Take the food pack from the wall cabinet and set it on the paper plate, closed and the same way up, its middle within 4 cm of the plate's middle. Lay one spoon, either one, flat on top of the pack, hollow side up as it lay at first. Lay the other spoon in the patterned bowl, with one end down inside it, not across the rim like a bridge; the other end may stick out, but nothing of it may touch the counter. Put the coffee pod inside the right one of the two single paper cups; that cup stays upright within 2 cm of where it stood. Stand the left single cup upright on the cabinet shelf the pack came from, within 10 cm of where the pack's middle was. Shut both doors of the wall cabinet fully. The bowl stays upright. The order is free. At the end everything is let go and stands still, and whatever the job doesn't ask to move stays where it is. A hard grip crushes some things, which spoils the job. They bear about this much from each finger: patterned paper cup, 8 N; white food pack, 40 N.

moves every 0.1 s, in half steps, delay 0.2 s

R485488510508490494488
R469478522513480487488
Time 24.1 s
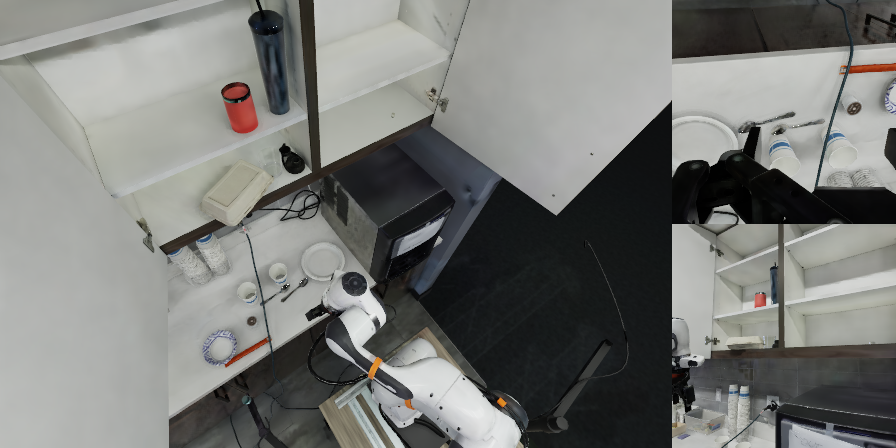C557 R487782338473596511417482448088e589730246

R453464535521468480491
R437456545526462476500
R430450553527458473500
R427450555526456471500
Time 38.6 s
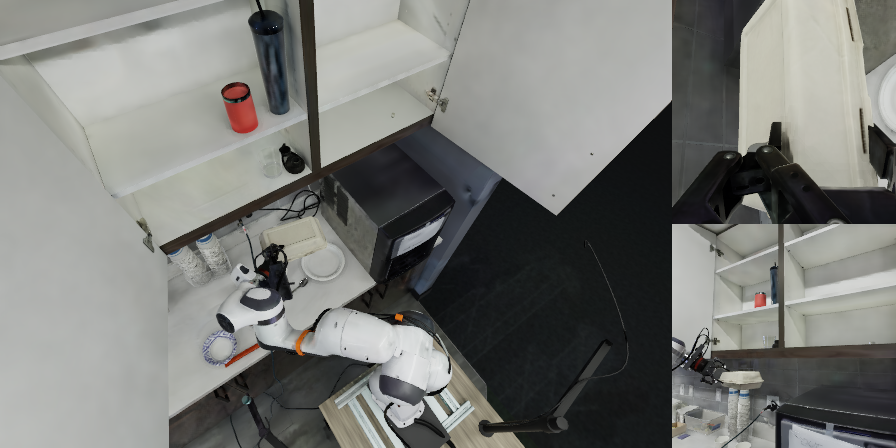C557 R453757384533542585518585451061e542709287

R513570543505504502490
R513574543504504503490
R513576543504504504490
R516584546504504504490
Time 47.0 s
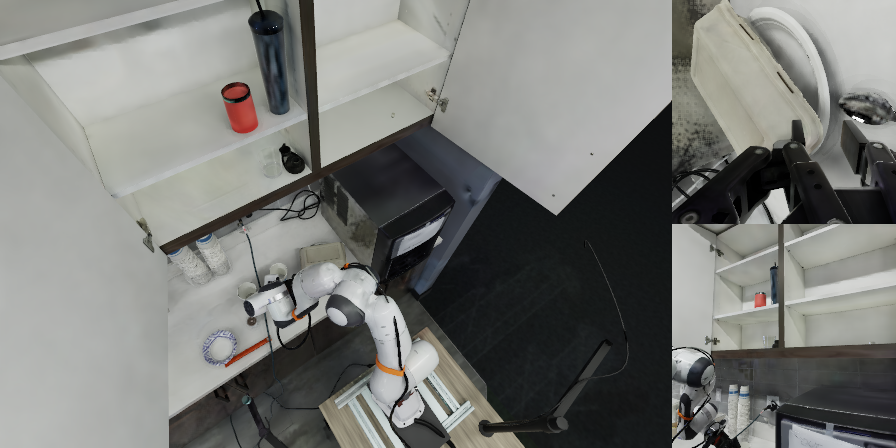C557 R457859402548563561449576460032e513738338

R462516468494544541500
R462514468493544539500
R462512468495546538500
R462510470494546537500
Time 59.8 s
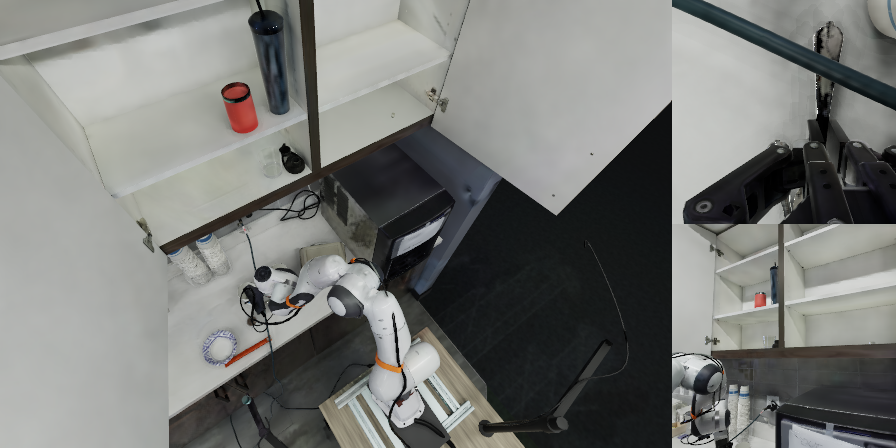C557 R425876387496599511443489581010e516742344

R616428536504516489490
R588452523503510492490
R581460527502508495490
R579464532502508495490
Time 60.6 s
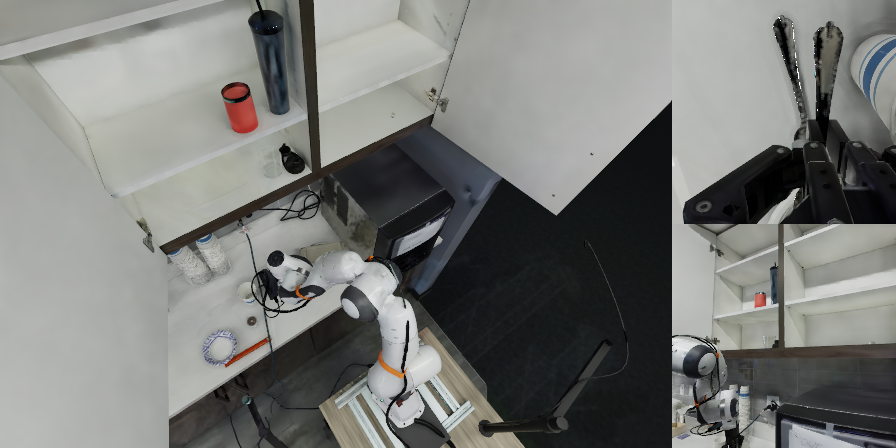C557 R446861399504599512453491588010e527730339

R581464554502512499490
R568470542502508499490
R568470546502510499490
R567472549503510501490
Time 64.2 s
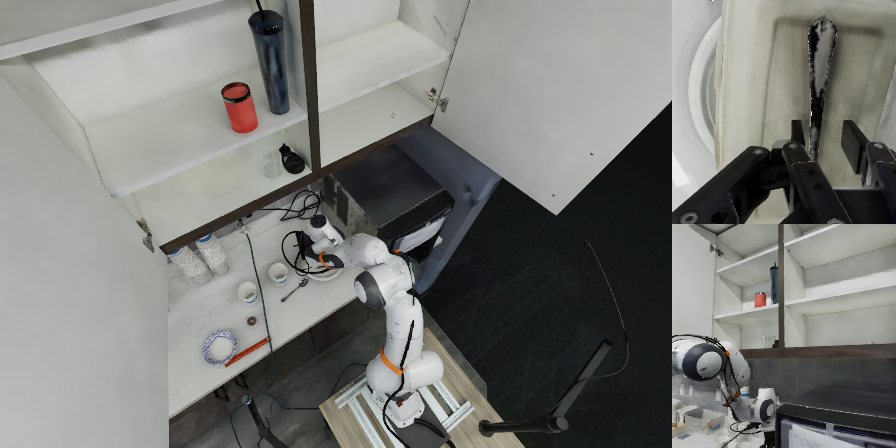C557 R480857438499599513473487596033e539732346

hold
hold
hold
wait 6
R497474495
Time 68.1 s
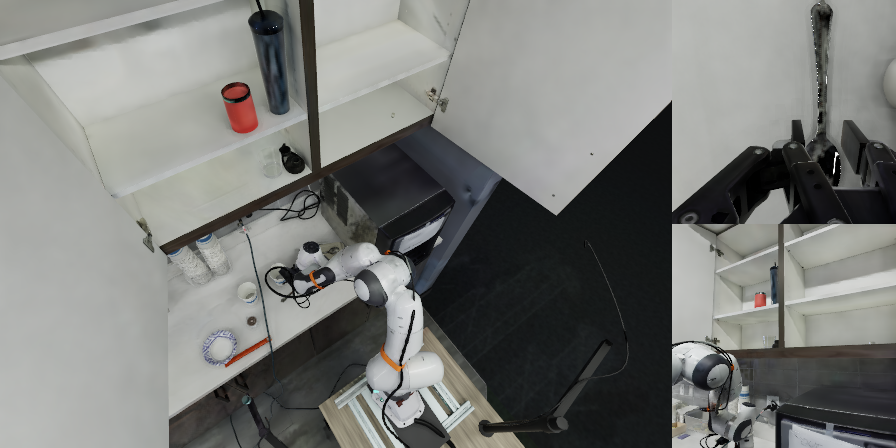C557 R453874400477597491434490574033e538736350

R489500510
R491498509
R493500508
R496500504
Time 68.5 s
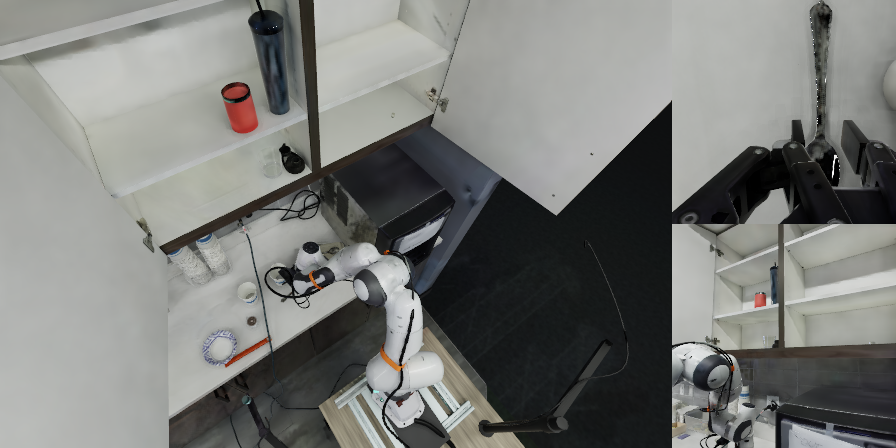C557 R452875400476597492433490574033e537736350

hold
hold
hold
hold
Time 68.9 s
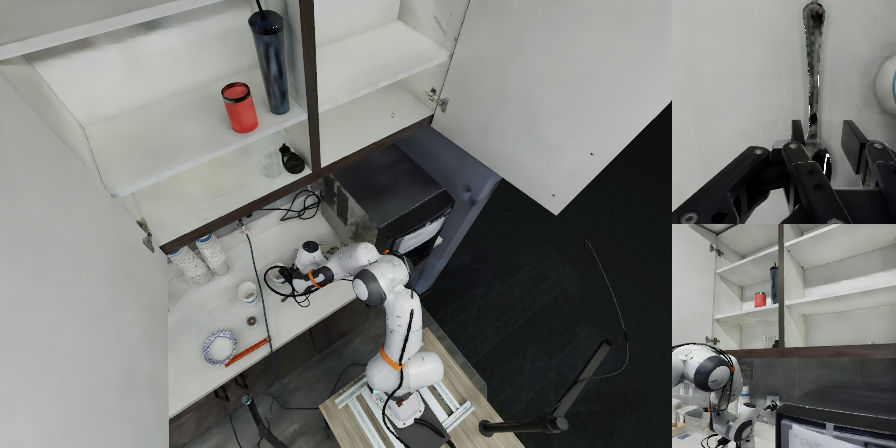C557 R451875401476597492432489573033e537737351

hold
hold
hold
hold
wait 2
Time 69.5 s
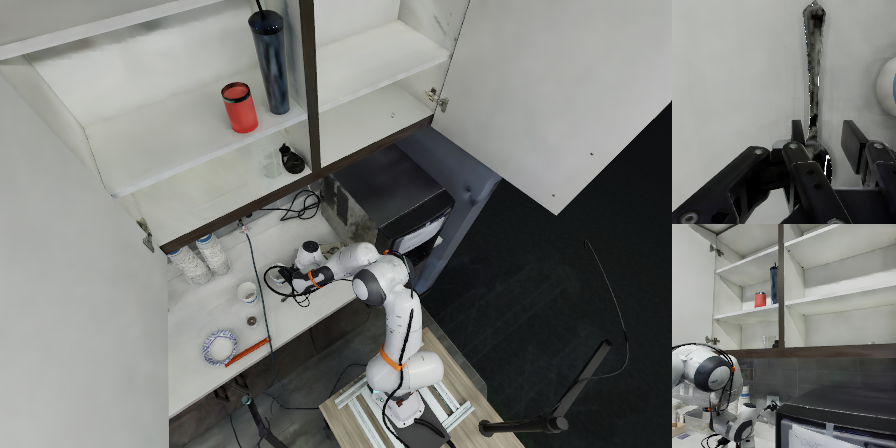C557 R451875401476597491432490573033e537737351

hold
R496514497
R493532495500498500500
R491530496
R487538496
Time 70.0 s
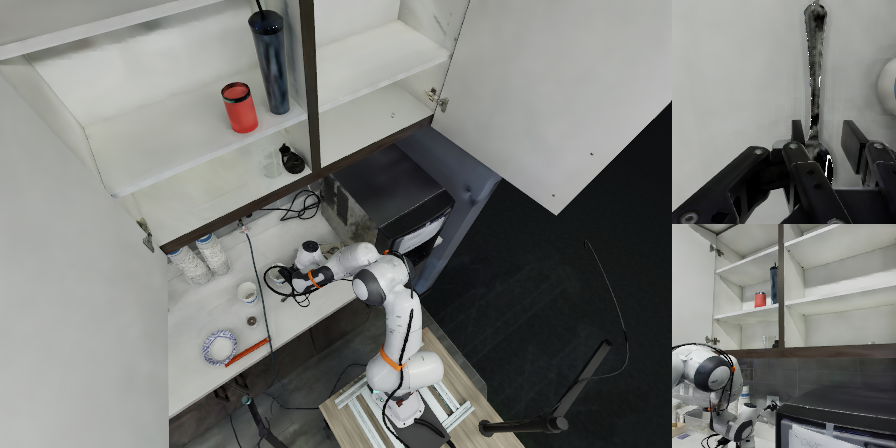C557 R451875401476597491432490573033e537738351

R485540501
R487534504
R487526506
R488520508504500504500
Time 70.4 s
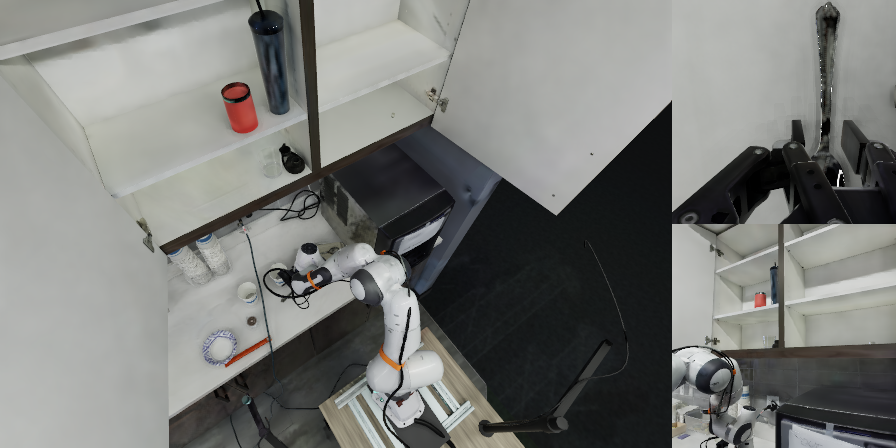C557 R451879399477597489431492572033e535739352

R489514510504500504500
R491510509504500504500
R491508509504500504500
R491508509504500504500
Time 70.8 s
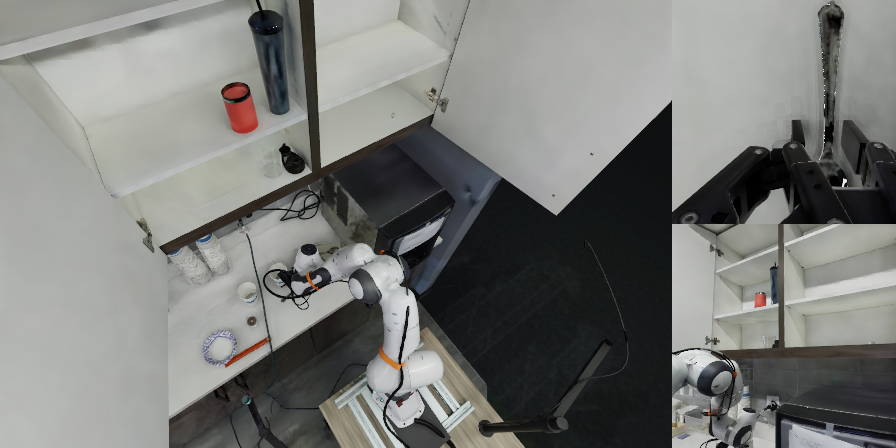C557 R450881399477597488432493573033e534741353

R491508509504500504500
R495508507
R496506504
R499504503
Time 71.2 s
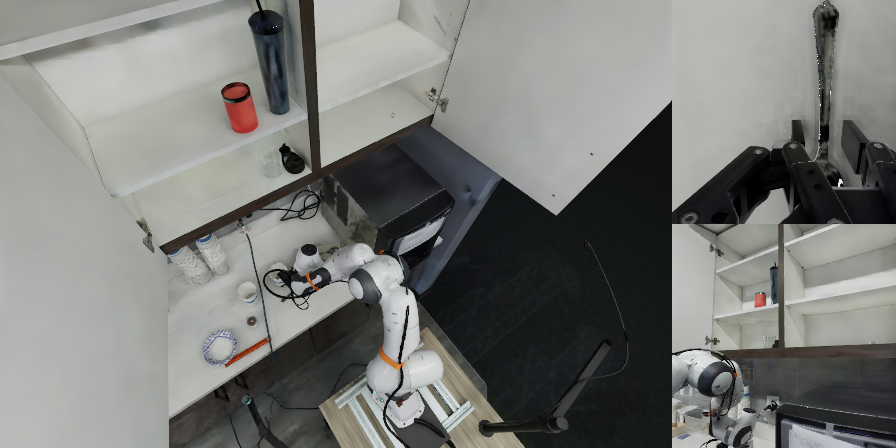C557 R450882399476597489432491573033e534741353

R499500503502500499467
R501498502502500499467
R501498502502500499471
R502498499500502500480
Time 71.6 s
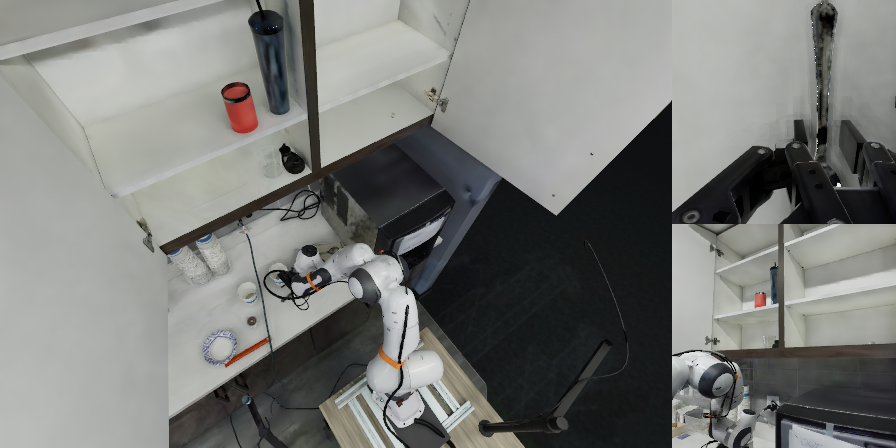C557 R449883400475596490432490572025e534742354

R502498499500502500489
R501498497500502500493
R501498497500502500493
R501498497499502498493
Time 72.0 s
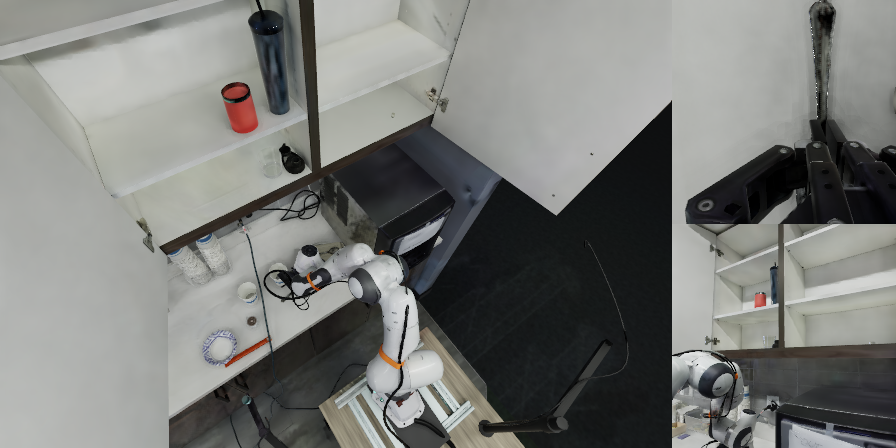C557 R449882400475596491431489572007e534742354

hold
hold
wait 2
R504488496
R506478490
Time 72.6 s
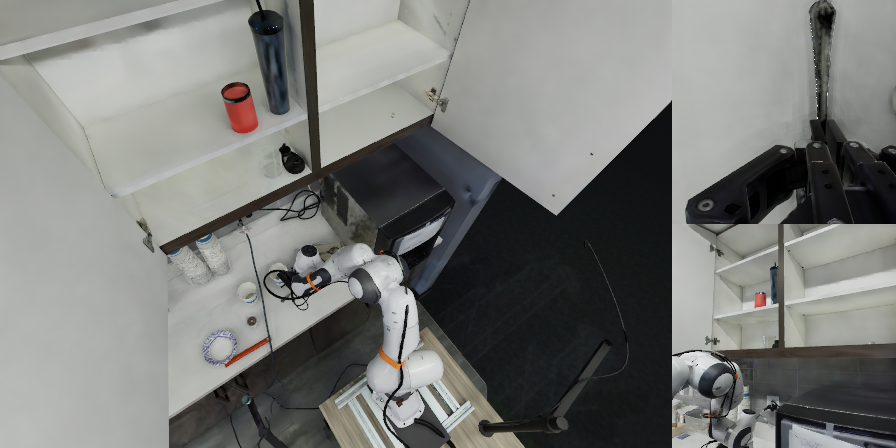C557 R449882400475596491432489573007e534742354

R509470487
R509464482
R509470482
R509476482
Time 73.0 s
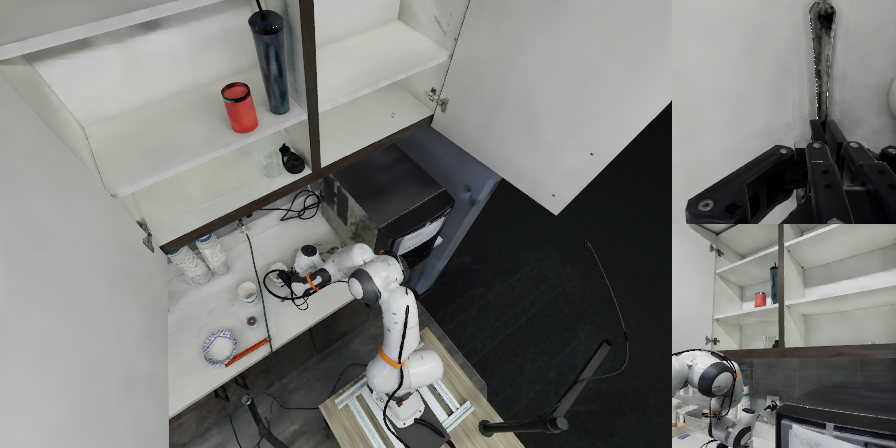C557 R449881400475597492432489573007e534741353

R507484483
R507488483
R505490484
R504490487
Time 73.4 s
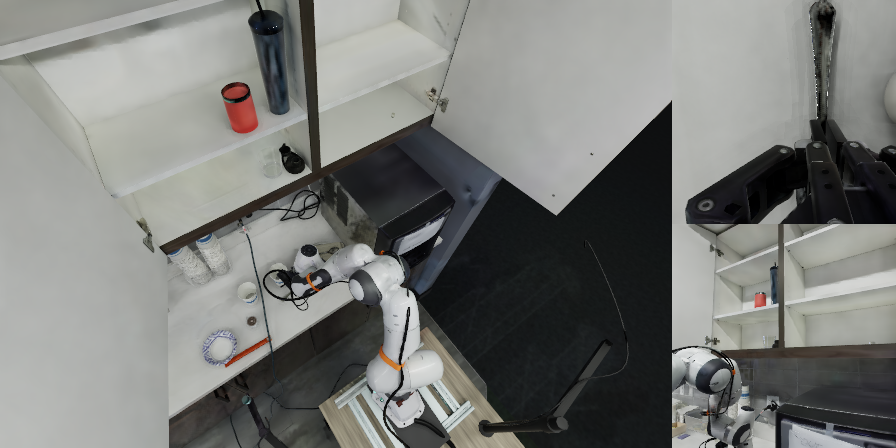C557 R449879400476597493432489572007e534739352

R505490488
R505492493
R504494496
hold
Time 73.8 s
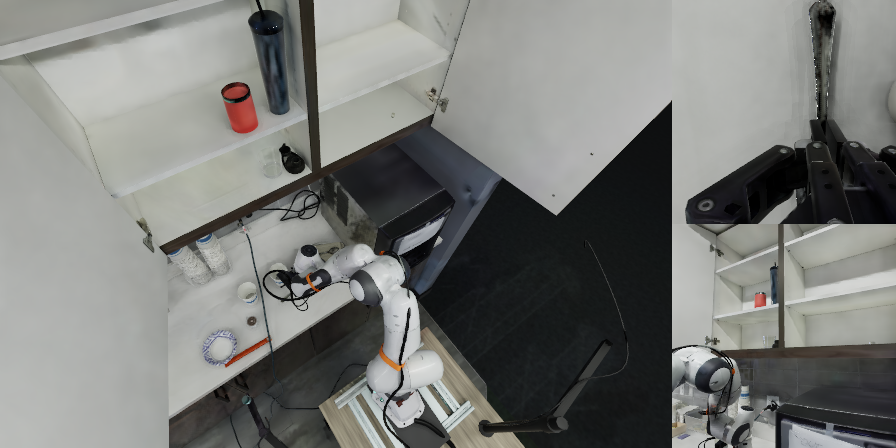C557 R450878398476597491432490573007e534738351

hold
hold
hold
hold
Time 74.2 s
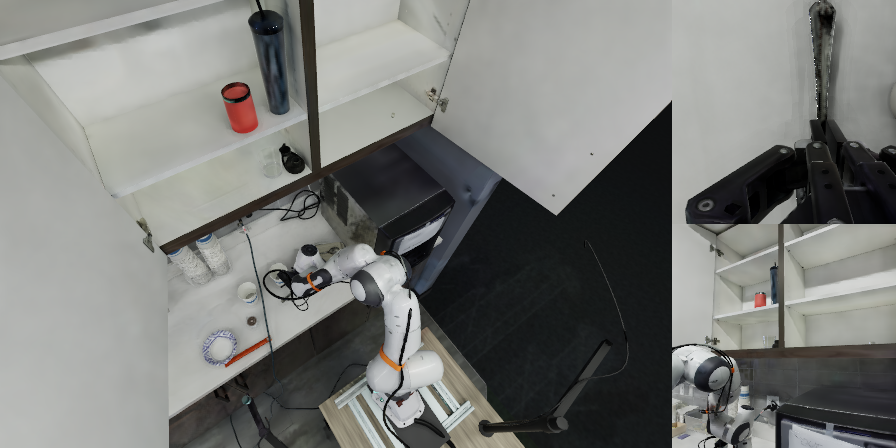C557 R450877398476597491433490573007e535738351

hold
hold
hold
hold
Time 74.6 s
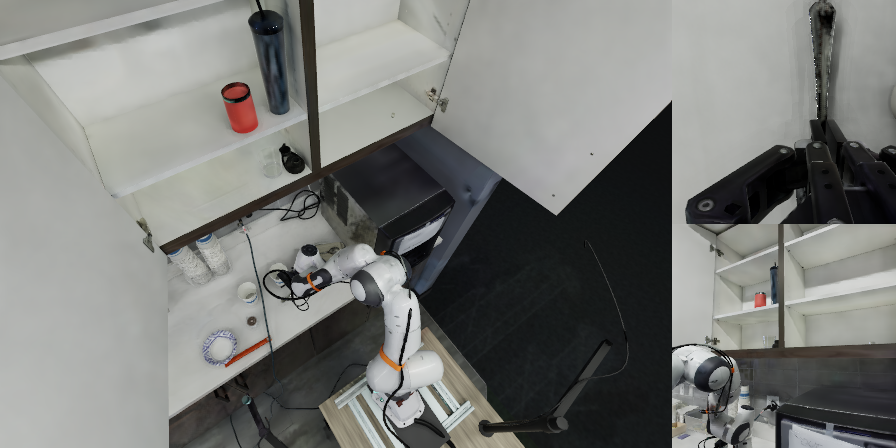C557 R450877398476597491432490573007e535738351

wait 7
R492484484499498503493
R485464465497496504493
R470452445496494504493
R465446430496492504493
R464444424495492503493
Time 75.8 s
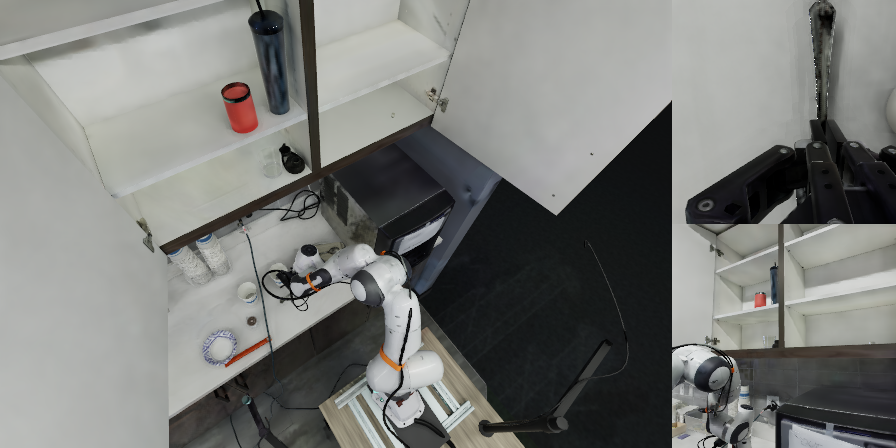C557 R448876396474596489431490572007e535737350

R477456440496494502493
R476462443497494499493
R473466442497494499493
R462466434496494502493
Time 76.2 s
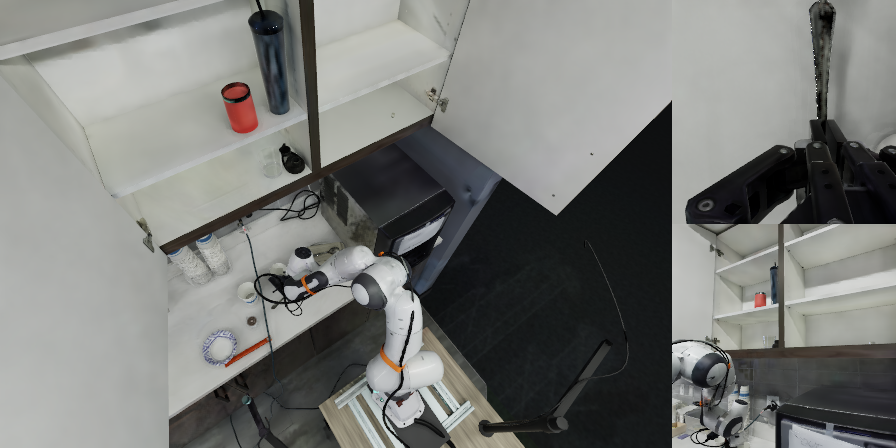C557 R440869386471595485429489570007e535734347

R468470445
R464472442497494499493
R461472439497494499493
R452470435496494500493
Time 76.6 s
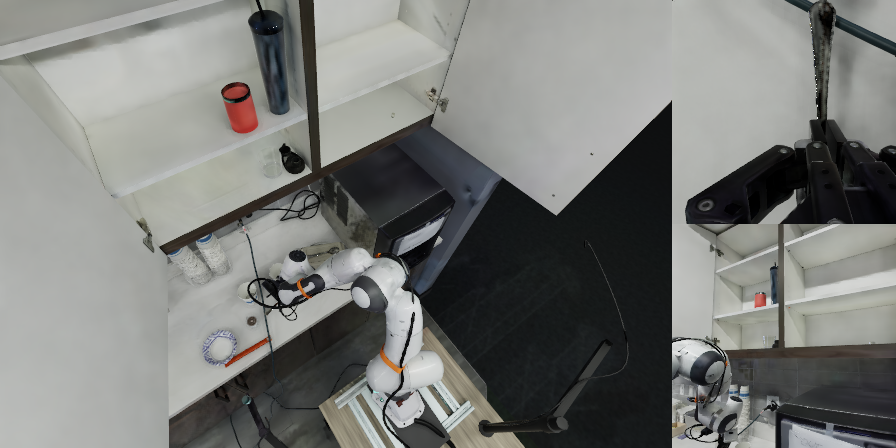C557 R433865378470594482427490568007e533733345

R461474448
R454474449498498501493
R450476449496498502493
R440476443495498503493
